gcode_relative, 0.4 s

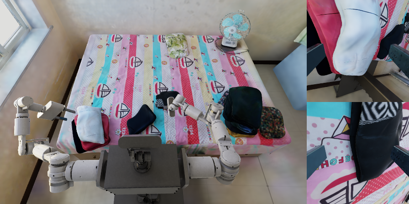R 629 -198 57, 54 2 -84, 84 5 54, 94. L 451 574 251, 20 -52 -83, 27 -78 56, 93. Camera -183 -47 1331, 56 -1 -83, -3 -100 -1

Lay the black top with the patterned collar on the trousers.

T1 G91 G1 X15.9 Y-11.8 Z-15.0 A-0.3 B2.3 C-0.7 S50.0
T2 G91 G1 X0.0 Y0.0 Z0.0 A0.0 B0.0 C0.0 S93.7
